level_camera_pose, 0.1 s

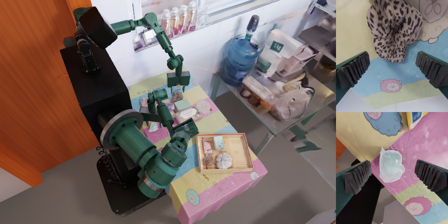R -88 1180 746, 1 100 6, 99 0 -15, 76. L 67 1179 1032, -1 100 1, -99 0 -13, 80. Camera 1230, 0 81 58, 100 0 0
R478795437501600506599500485076 L517795508499600501401500487080

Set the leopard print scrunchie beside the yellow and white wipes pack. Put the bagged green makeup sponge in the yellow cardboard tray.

R478797437501600506599500486076 L517797508499600501401499487080
